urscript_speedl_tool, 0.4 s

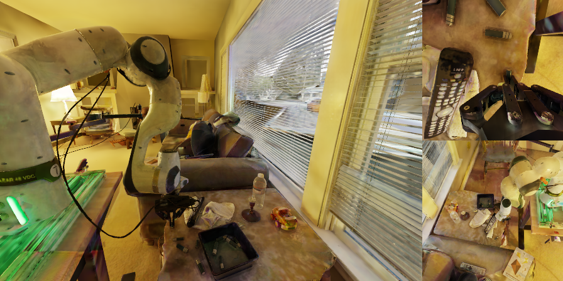R -164 569 606, -1 100 1, -96 0 -27, 10. Camera 587, 1 28 96, 100 -2 0

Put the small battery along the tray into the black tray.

speedl(in_tool([0.065, -0.064, -0.143, -0.01, 0.01, -0.20]), a=5)
rq_move(255)
